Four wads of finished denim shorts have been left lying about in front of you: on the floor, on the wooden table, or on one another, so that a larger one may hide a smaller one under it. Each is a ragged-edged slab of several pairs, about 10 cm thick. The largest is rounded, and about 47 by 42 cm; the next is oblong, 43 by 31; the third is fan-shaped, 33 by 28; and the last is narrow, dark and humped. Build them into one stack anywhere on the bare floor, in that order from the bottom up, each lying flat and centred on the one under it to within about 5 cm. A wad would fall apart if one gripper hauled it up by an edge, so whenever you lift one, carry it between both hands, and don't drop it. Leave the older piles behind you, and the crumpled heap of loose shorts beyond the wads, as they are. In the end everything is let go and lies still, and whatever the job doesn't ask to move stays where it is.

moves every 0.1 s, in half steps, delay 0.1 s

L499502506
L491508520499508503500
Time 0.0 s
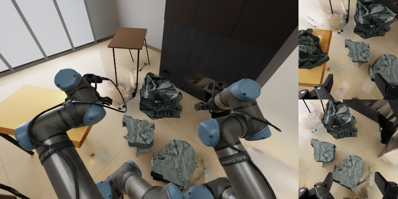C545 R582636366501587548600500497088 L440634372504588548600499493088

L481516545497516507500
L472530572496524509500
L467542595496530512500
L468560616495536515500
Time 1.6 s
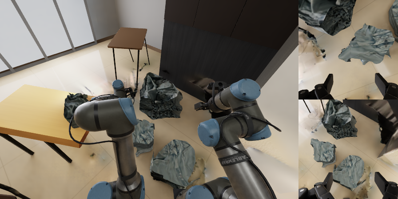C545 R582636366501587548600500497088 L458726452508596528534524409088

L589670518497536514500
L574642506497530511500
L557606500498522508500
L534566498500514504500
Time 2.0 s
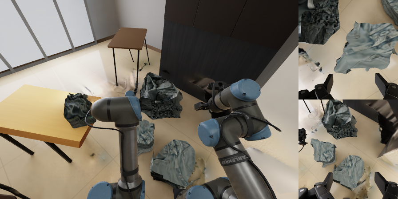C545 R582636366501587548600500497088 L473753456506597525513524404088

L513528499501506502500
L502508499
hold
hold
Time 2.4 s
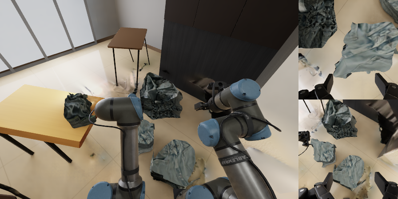C545 R582636366501587548600500497088 L477761455506597525506525403088

hold
L489520502498500501500
L462568503499502506500
L422634503497506511500
L391690492497508514500
L375722476495508515500
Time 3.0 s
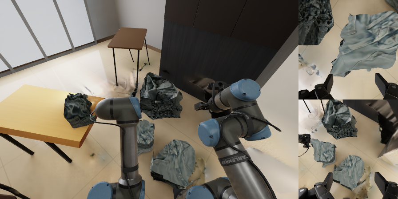C545 R582636366501587548600500497088 L468777455502597524503524403088

L374730453495508515500
L388714437495508515500
L412674434494508513500
L445612454495504508500
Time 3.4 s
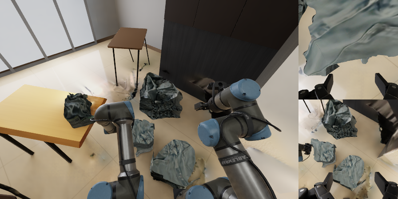C545 R582636366501587548600500497088 L447817447495598521496520402088

L476550480
L493510497
hold
hold
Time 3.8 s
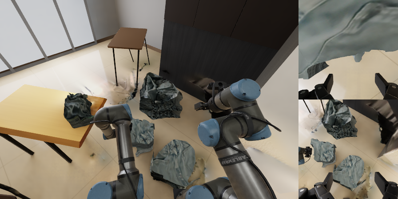C545 R582636366501587548600500497088 L442827442493598519494519402088

hold
R498500504
R493500516499496498500
R487498532498492497500
R478498551497486495500
R470500570494482494500
R462506587493478493500
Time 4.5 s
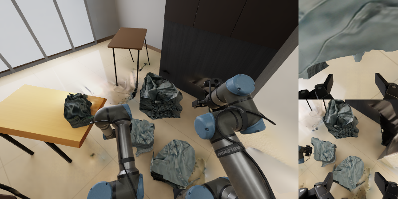C545 R580636372501588547600498502088 L442827442493598519494519402088

R457514605493474493500
R451522618493470493500
R446534632490466492500
R442548642489464490500
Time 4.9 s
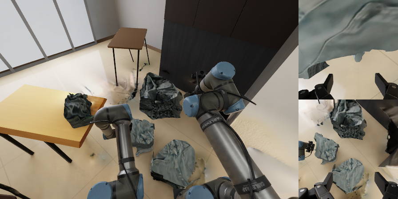C545 R571639392497590542598494520088 L442827442493598519494519402088

R439568653489462490500
R435586660490460492500
R432606664490458492500
R431628665490456492500
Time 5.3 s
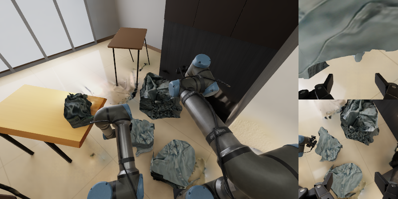C545 R560652420493593535589490544088 L442827442493598519494519402088

R432650664490456492500
R433672657490454495500
R436692648491454496500
R441710636491452496500
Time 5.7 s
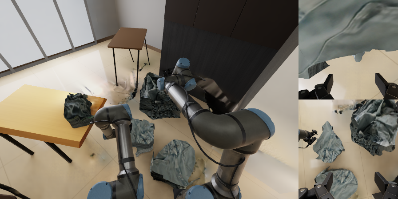C545 R547680449488596526573490568088 L442827442493598519494519402088

R447726620493454497500
R451738603492454498500
R457748583493456500500
R463752565493456500500
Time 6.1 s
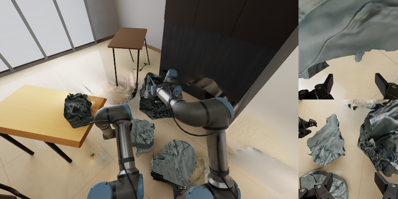C545 R537722471483597517549493587088 L442827442493598519494519402088

R469752545494458501500
R475746527495460503500
R481738512495462503500
R486726497497466502500
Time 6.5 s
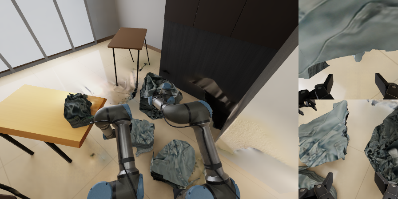C545 R531767479479597508524497597088 L442827442493598519494519402088

R490708487497468502500
R494688478498472504500
R495666473498474504500
R500640469498480504500
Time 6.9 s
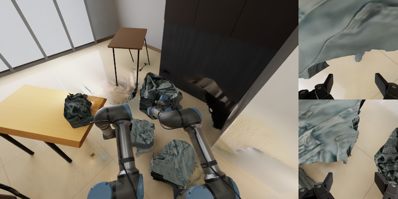C545 R529805476476597502504499600088 L442827442493598519494519402088

R500612474498484504500
R502582480499488503500
R502550487498492501500
R503522493
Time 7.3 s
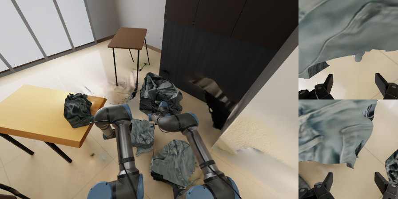C545 R529824472474597498494500600088 L442827442493598519494519402088

R501506497
hold
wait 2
R503508498500502500500 L504508500500502496500
R509516495 L507516500499504491500
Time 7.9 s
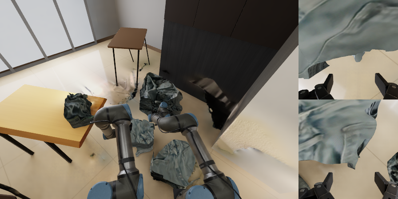C545 R529825471474597498493501600088 L442827443493598519494519402088

R510520494 L510522496499504487500
R509516495 L507522493499504491500
R505516497 L506522494499502491500
R503518501 L502524496499502491500
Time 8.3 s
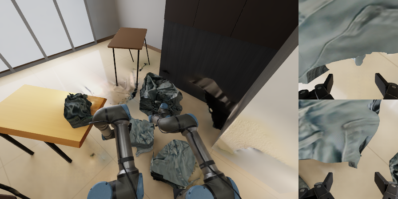C545 R530828470474597498494501600088 L443829443499598520493519402088

R501522502 L502528496497502488500
R501516502 L501522494496502490500
R500512500 L504518495497502492500
R500510500 L503516493
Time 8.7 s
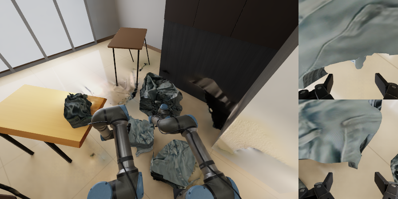C545 R531831471474597498494501600088 L443832443506598519493519402088

R500512500 L504518495499502494500
R497512499 L504518495499500494500
R497512499 L504518495499500494500
R496510500 L506518494499500494500
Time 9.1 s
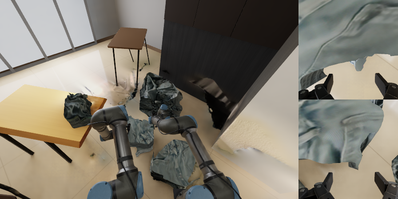C545 R531833470474597498494501600088 L443834443509598519493519402088

R496510500 L506516494499502494500
R494510499 L506516494499502494500
R493516500 L506520494497502492500
R491518501 L506526494498502489500
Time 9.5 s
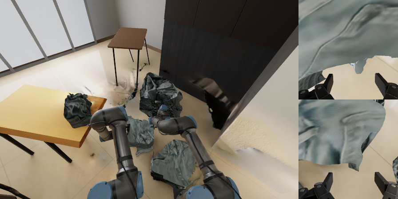C545 R530835470474597498494501600088 L444836443512597518493519402088

R491522501 L507528493498502489500
R494514499 L506520494499502494500
R494514499 L506518494499502494500
R494516499 L506522494497502492500
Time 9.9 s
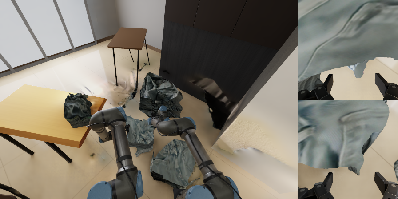C545 R529838471474597498494501600088 L445839443518597518493519402088

R492520498 L509526495498500489500
R494514499 L509520495499500494500
R494512499 L507518493499500494500
R494514499 L506518494
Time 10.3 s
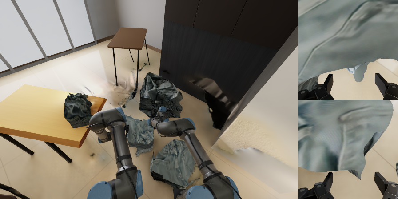C545 R528841470474597498494501600088 L446842443523596517494519402088

R493516500 L506522494499502494500
R493514500 L506520494499502494500
R494510499 L506516494
R496510498 L506514494
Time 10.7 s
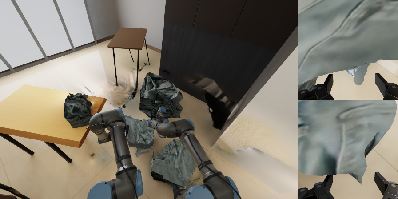C545 R527843470474597498494501600088 L447845443526595517493519402088

R494508499 L506514494
R493510500 L507516493
R493508500 L509514495
R493506500 L509510495
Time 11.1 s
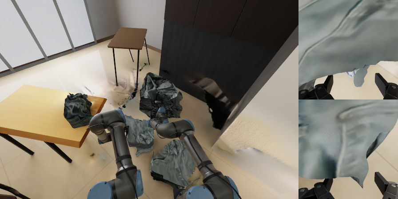C545 R526845470474597498494501600088 L447846443527595517493519402088

R494502499 L509506495
R492502498 L509506495
R493502500 L510506494
R493500500 L509506495
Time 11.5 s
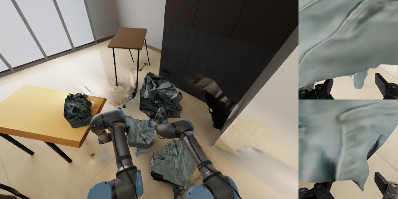C545 R525845470474597498494501600088 L448847443527595517493519402088

R493500500 L509506495
R494500499 L507506493
R494498501 L507506493
R496498500 L507506493
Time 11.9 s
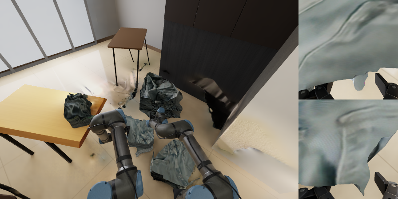C545 R525845470474597498494501600088 L449847443527595517493519402088

R496500500 L506506494
R494500499 L507506493
R492498503 L507506493
R493498500 L507506493
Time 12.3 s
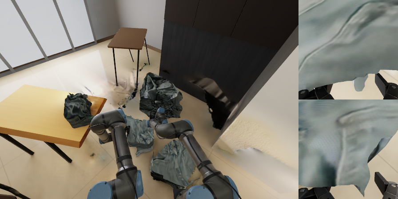C545 R524845470474597498494501600088 L450847443527595517493519402088

R493496500 L505504492
R493496500 L503502493
R494492501 L503500493
R493490504
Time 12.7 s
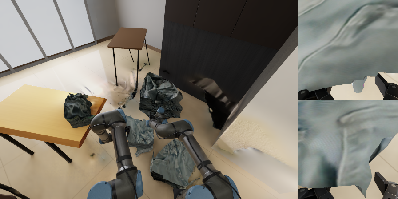C545 R524846470474597498494501600088 L450847442527595517493519402088

R495490503
R493492504
R493492504
R493492504
R493492504
R493492504
R495494503
R495494503
R493494504 L503500501
R493494504 L504498500
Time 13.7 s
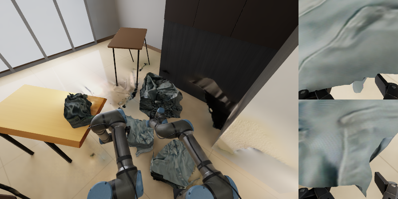C545 R524845469474597498494501600087 L451847442527595516493519402088

R493494504 L504498500
R495494503 L503500501
R495494503 L504500502
R493494504 L506500501
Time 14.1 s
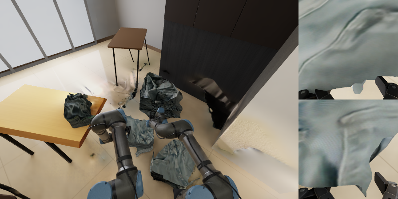C545 R524845470474597498494501600087 L451846442527595516493519402088

R493494504 L506502501
R493494504 L506502501
R495496503 L504502500
R495492503 L503500498
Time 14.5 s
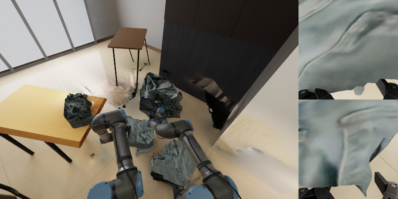C545 R524845470474597498494501600087 L452846442527595516493519402088

R495490503 L501498497
R495490503
R493492504
R493492504
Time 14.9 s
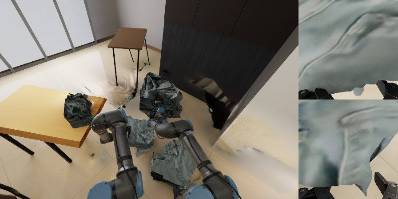C545 R524845469474597497494501600087 L453846442527595516493519402088

R493492504
R495494503
R495494503
R495494503
R495494503
R495496503 L501500502500504500500
R495496503 L504500502500508500500
R495494503 L507500503499510498500
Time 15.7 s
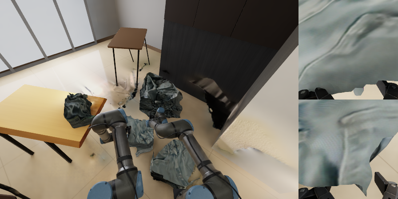C545 R524844470474597498494501600087 L453846442527595516492519402088

R495496503 L506498501499508498500
R495496503 L506498501500508500500
R495496503 L504498502502508499500
R497496502 L507500503500510500500
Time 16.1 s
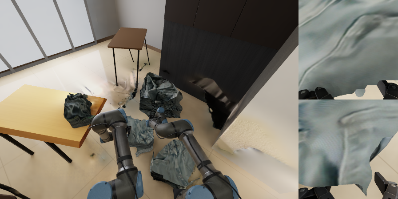C545 R524844470474597498494501600087 L453846442528595514487519403088

R497496502 L507500503500508500500
R497496502 L503500501
R497496502 L500496500
R497496502
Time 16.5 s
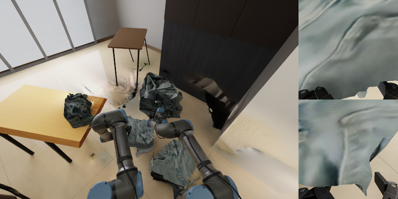C545 R524844470474597498494501600087 L454846443529595513483519403088

R497496502
R497496502
R497496502
R497496502
R497496502
R497496502
R497496502
R499498503 L490500499500496500500
R502498503 L477498498500494500500
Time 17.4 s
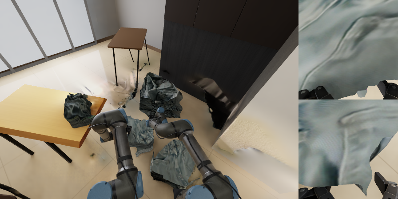C545 R524844470474597498494501600087 L454845443529595513483519403088

R505498504503498501500 L467498497500492500500
R507502503 L468498498500492500500
R504502507504490500500 L473500498500492500500
R502500511506484501500 L476498496500490500500
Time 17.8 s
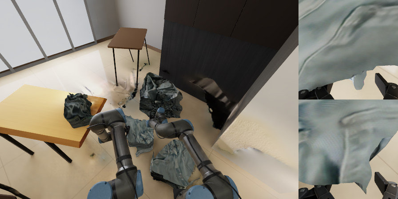C545 R524844470474597499493499600087 L449845442528595515487519403088

R501504509506478501500 L481500493500490500500
R500508507506480501500 L486498492500490500500
R501506509507480500500 L491500494500492500500
R500506507507480500500 L493500493500492500500
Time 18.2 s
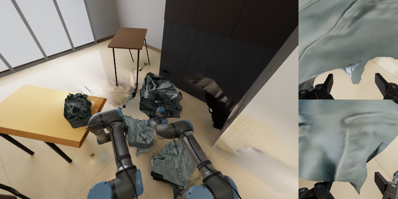C545 R524844472473596499480495598087 L445845441527595516493519402088

R500506507507478500500 L493500493500490500500
R499506506506478501500 L494500490500490500500
R498508504506478501500 L494500490500488500500
R497506502506480501500 L495500489500488500500
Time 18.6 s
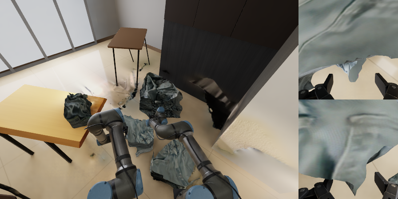C545 R523844474473596500469491595087 L444845440526595517498519402088

R498508504507480500500 L494500487500486500500
R495506503507478500500 L496500486500486500500
R495508503507478500500 L494498487500486500500
R494506501506478501500 L495498489500488500500
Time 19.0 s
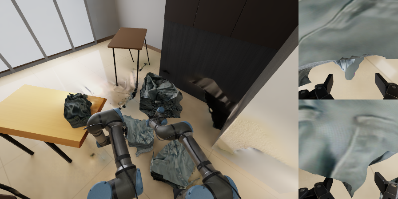C545 R522845475472596501457487589087 L443845437525595520506519402088

R494508501506478501500 L495500489500488500500
R492506503506478501500 L496500486500486500500
R491508501507478500500 L497500483500484500500
R491508501507478500500 L497502480500482500500
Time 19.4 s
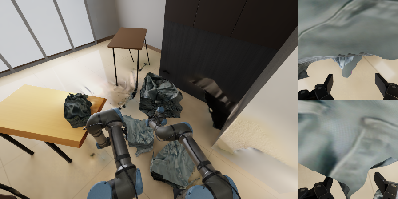C545 R521846476471596501443482581087 L442845435523595522515519403088

R489506502506482501500 L496500482500480500500
R491506501503486501500 L496502479500478500500
R491504496502494499500 L497502476500478500500
R491506494 L498502478500478500500
